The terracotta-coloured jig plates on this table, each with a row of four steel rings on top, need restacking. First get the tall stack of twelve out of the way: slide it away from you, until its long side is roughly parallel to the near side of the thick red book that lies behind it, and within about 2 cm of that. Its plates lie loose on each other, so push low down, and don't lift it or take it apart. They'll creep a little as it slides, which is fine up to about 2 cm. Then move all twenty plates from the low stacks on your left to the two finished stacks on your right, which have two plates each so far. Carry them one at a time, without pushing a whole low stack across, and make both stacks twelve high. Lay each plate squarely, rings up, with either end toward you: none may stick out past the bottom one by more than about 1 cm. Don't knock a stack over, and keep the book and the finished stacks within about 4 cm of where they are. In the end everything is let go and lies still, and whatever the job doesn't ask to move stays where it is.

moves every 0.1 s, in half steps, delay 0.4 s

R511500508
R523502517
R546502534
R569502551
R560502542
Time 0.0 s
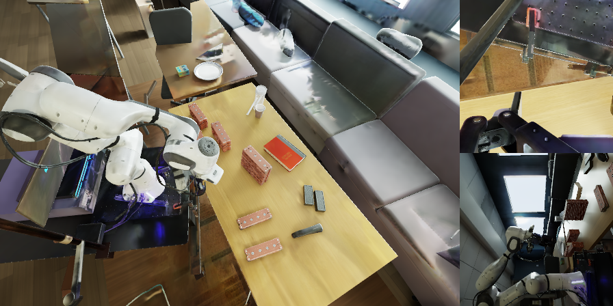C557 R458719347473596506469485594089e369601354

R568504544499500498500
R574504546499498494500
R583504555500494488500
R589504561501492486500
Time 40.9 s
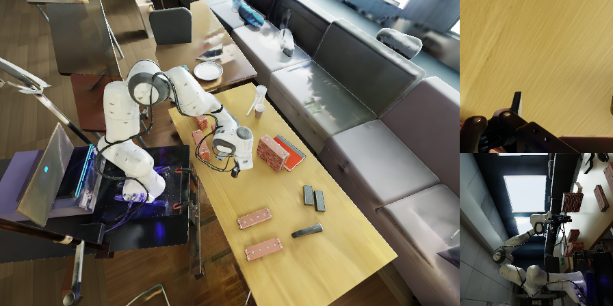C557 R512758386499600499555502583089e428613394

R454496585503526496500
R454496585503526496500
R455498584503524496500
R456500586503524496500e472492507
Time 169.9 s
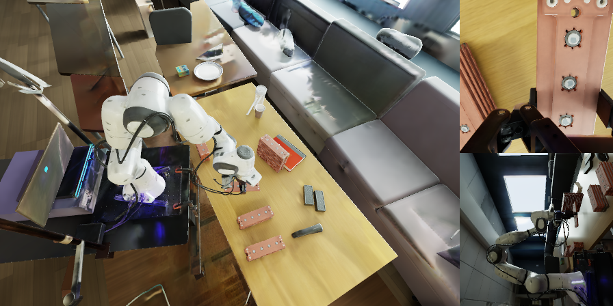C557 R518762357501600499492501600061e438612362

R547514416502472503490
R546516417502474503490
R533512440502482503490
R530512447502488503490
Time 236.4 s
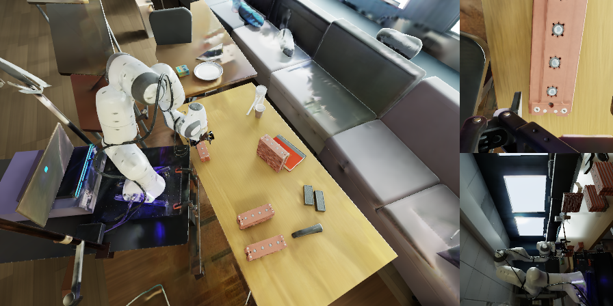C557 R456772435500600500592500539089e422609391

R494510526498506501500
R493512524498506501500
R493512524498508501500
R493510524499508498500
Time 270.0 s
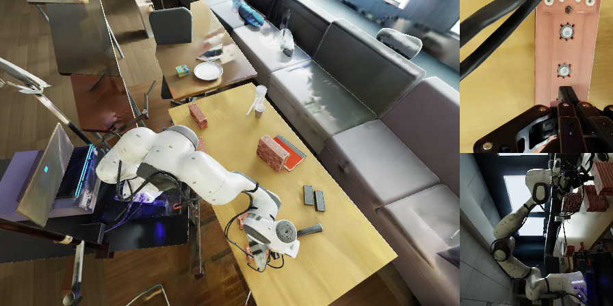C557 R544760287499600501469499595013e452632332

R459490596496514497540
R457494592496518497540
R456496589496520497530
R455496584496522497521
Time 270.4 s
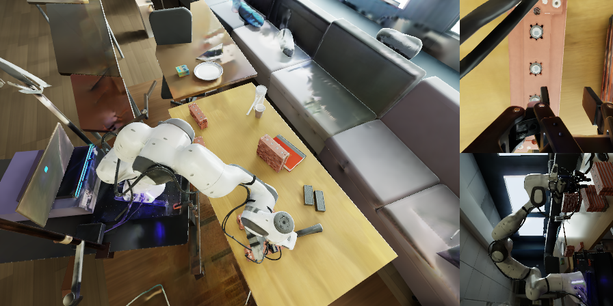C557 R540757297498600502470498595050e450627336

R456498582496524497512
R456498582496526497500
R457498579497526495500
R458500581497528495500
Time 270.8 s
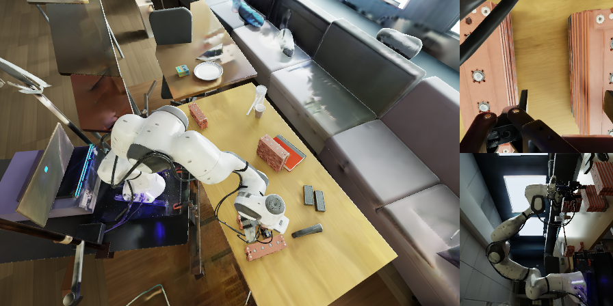C557 R534757312498600502478498598087e446621342

R458500581498528497500
R460500580498530497500
R460498580496530497500
R460500580495532496500
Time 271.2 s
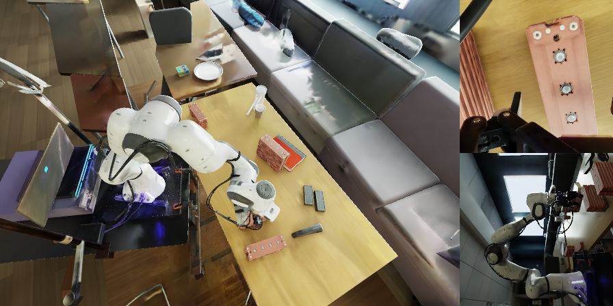C557 R528758323498600502489498599090e443617347

R461500579497532495500
R461500579497532495500
R461500579498532497500
R461500579498532497500
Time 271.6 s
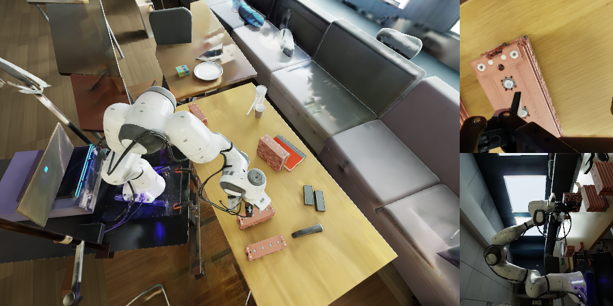C557 R520760338498600502505499600090e439613353

R461502579498534497500
R462502580497536495500
R463502578497534495500
R464502579497534495500
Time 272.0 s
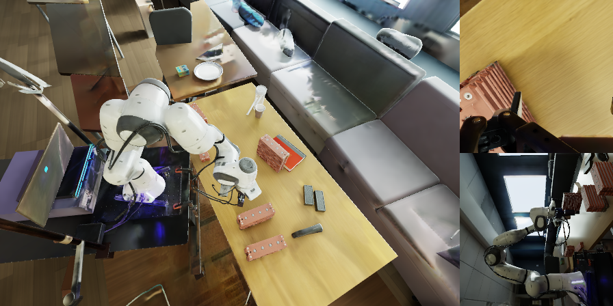C557 R513761350498600501520499598090e436610358

R462502580498534497500
R463502578500534496500
R463502578500536496500
R463504578500536496500
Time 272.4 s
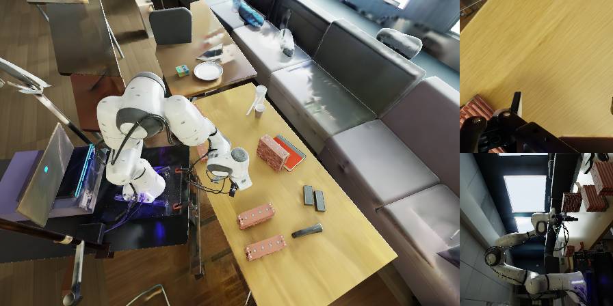C557 R505763363498600501536500593090e433609363

R464504579500534496500
R464504579500534496500
R463504582500534496500
R464504579500534496500
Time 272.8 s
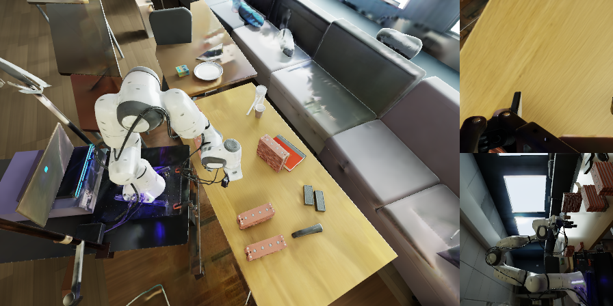C557 R498765375498600501552500586090e431608367

R462506580500532496500
R462506580500532496500
R464508579500532496500
R463508582500532496500
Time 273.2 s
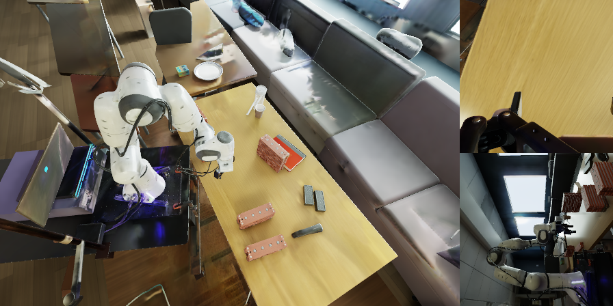C557 R490767387498600501565501576090e429607372

R463510582500530496500
R463512582500530496500
R463516582500528496500
R463518582498526497500
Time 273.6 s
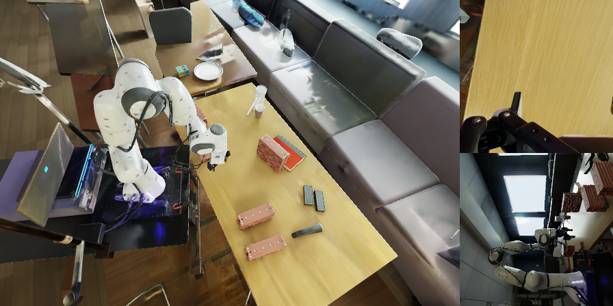C557 R482768399498600501576501565090e427607378

R462522580498526497500
R463524582499524498500
R462526583501524497500
R464526584501522497500
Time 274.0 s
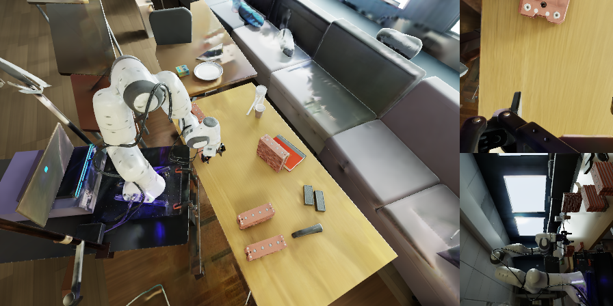C557 R473770411499600500584501554090e424607384

R464526588500520496500
R464528591501516497500
R467528589501514497500
R481524572501512497500
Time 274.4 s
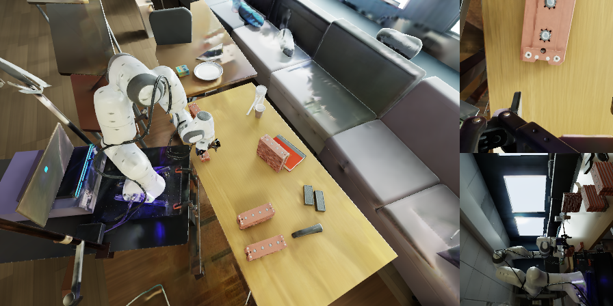C557 R466772420498600500589501545090e421608389

R485524563501508497500
R491522558
R492520555
R492520552
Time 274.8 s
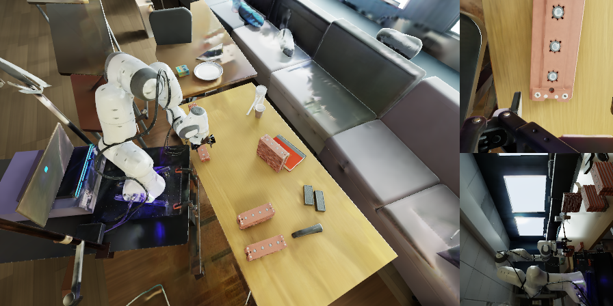C557 R457774431499600500593501537090e418610396

R495518549
R497518543
R498518542
R497518540
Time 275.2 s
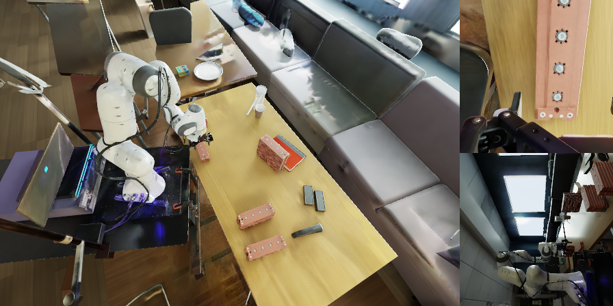C557 R454776435499600499593501536090e417611400

R497518540
R499518539
R502516536
R506514531
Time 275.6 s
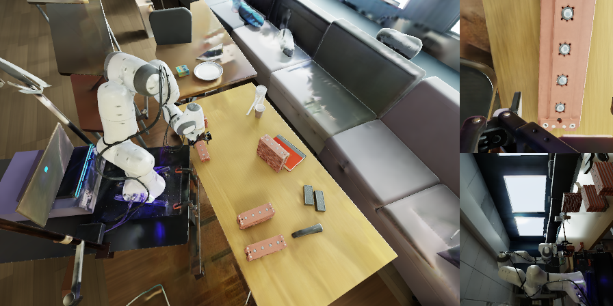C557 R452777438499600499593501536090e416612402

R508512530
R508512527
R508510527
R508510527
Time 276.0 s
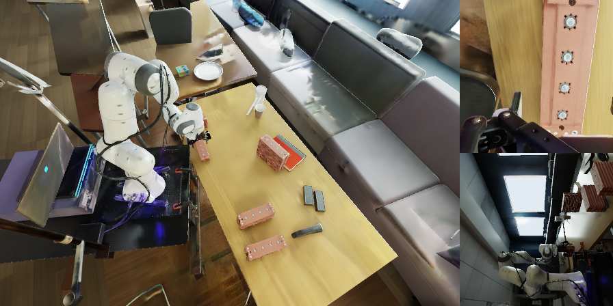C557 R450778439499600499593501536090e416613403

R506510524
R504510516
R502506508
hold
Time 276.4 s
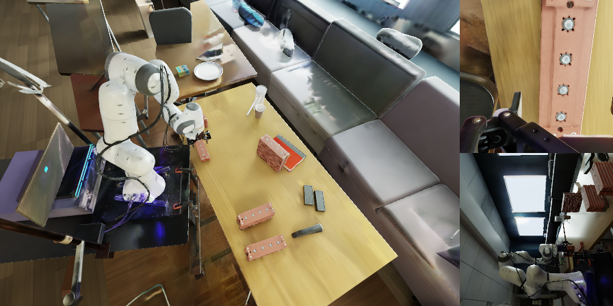C557 R451778440499600500593501536090e416613403

hold
R499496498
R499496498
R499496498
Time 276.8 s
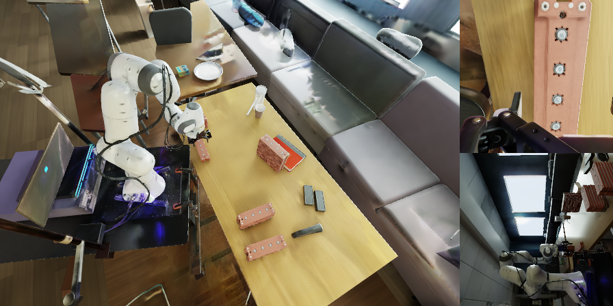C557 R452779443500600500594500535090e417615405

R499496498
R499496498
R499496498
R499496498
R499496498
R499496498
R499496498
R499496498
R498496497
R498498497
R498498497
R498500497
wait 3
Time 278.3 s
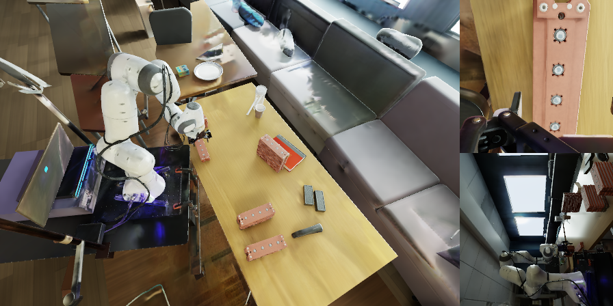C557 R452779443500600500594500535090e417615405

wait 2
R500518500
R499538498
R499560498
R501578497
R506574499
R509564504
R512546509
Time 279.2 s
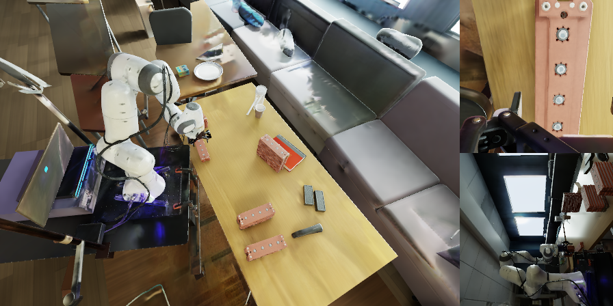C557 R451781443500600501594500534090e418616406

R502540503
R497536502
R497536502
R497536502
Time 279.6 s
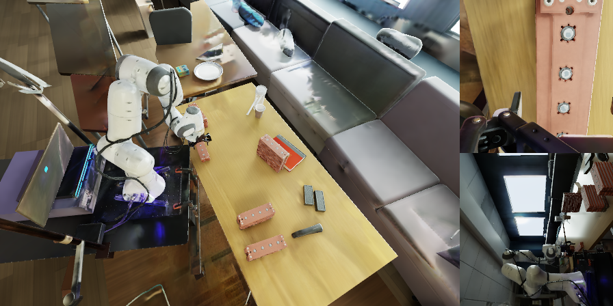C557 R452786442501600501594499534090e421620410

R497536502
R497536502498496501460
R497536502498496501460
R497532502498496501460e516526521
R498536501497496502460
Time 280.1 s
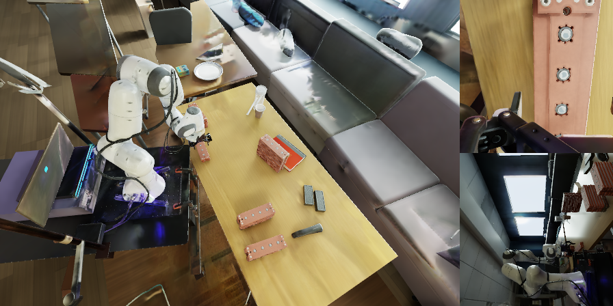C557 R452786442501600501594499534090e421620410

R503528505498496501460
R505522509500496500460
R499524507499496503460
R499522507499496503460
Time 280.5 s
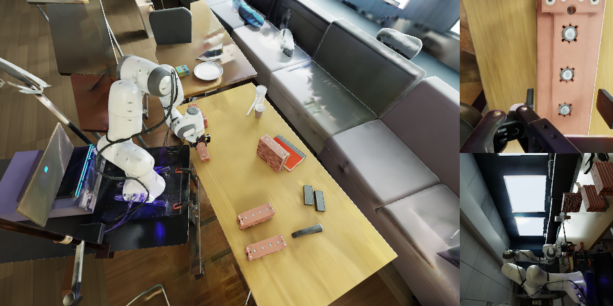C557 R451787441500600500594500534057e421621410

R499522507499496503460
R499522507
R499522507
R499522507
